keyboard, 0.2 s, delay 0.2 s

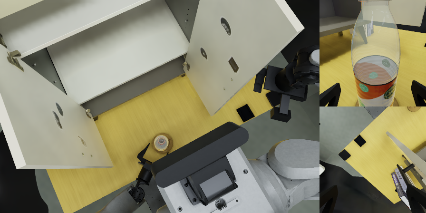R 324 758 217, 0 100 1, -97 -1 24, 89. L -9 1226 75, 43 10 90, 90 0 -43, 89. Camera 1351, 0 98 22, 100 0 0

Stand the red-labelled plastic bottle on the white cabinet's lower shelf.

R> x1 L> d6 w7
